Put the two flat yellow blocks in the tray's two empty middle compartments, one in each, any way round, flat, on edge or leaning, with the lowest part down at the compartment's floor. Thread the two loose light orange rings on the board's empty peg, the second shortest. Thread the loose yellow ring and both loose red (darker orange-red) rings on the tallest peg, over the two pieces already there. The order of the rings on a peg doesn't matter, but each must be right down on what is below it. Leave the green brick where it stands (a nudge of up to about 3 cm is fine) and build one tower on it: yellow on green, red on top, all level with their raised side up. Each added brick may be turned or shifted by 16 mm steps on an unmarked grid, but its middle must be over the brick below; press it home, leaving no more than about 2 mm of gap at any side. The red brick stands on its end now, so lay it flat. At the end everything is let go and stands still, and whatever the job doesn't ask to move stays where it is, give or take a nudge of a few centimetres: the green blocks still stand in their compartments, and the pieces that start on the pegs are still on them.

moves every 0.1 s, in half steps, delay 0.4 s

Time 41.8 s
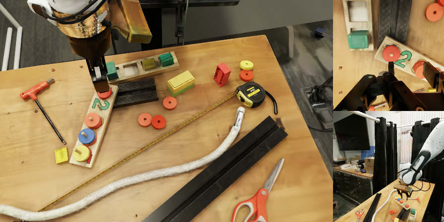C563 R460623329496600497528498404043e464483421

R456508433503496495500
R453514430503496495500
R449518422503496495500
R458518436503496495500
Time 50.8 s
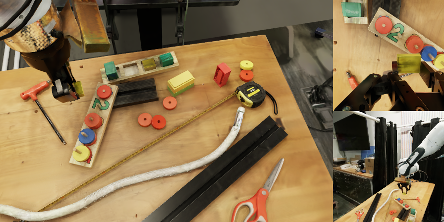C563 R449617323501600503531502405033e461485418

R554492557494506500490
R544490539493506501490
R545498538493506501490
R545506538492508499490
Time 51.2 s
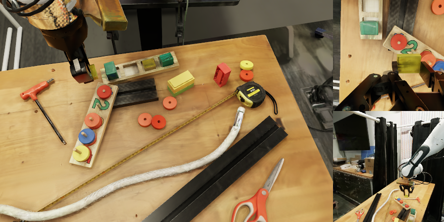C563 R455617333502600503531503405033e464480425

R548516544493508498490
R539510527494506500490
R537520521494506500490
R536530514493506501490
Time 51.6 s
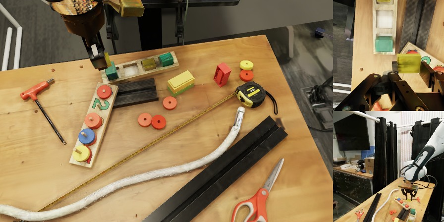C563 R461621345502600503531502405033e467477429

R537544516493506501490
R531536505493506501490
R523542493494504500490
R514544483494504500490
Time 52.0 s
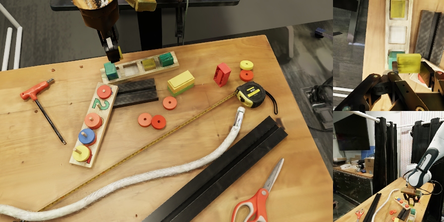C563 R466626353503600503531502405033e468476430

R510546475494504502490
R508544472494504502490
R508540469494504502490
R507530468496504501490
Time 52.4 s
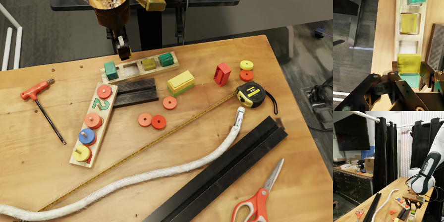C563 R470632359503600503530501405033e468477429

R504524465
R502518462494504502490
R502518459494502502490
R502518459495502504490
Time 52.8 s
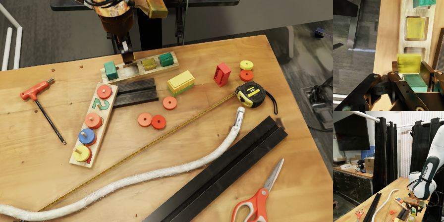C563 R471639361504600502530501405033e468480424

R503520461
R503516458496504501490
R502510456496504501490
R501504455494504502490
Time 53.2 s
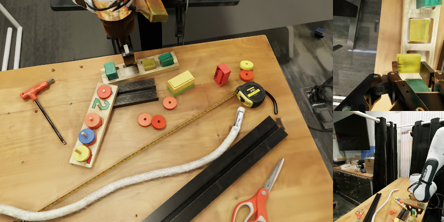C563 R471642362504600502530501405033e468482421

R499502453494504502490
R499500453494504502490
R501500455494502502490
R502502462
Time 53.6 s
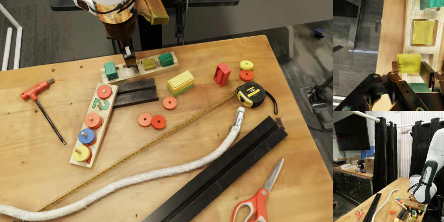C563 R472644362504600503530501405033e468483420

R501504473
R501504486
R499502496
hold
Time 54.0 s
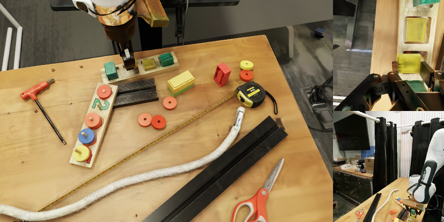C563 R471644359503600501529500404033e468484419

R500498503
R500496503
R500496503
R500496503
